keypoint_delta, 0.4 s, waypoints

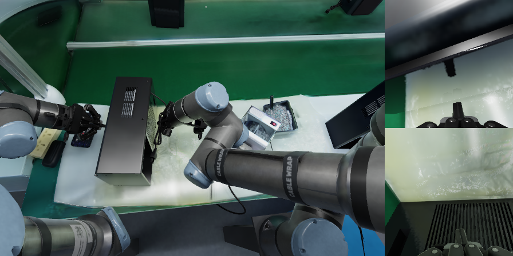R -86 650 346, -53 83 19, -15 13 -98, 1. L -290 656 332, 58 78 22, -14 36 -92, 1. Camera 753, 4 89 45, 100 -5 0

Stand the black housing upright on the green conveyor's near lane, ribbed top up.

R496500543502510412504496422 L513487539483509425482525419
